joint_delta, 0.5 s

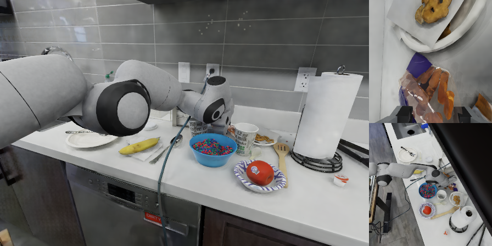R joints 3 75 -10 -41 18 148 113, 893 -15 47, 53 3 -85, -82 -21 -53, 40. Camera 137 -371 400, 72 58 -38, 64 -77 1

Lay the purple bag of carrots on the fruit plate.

R491538497558496484505506
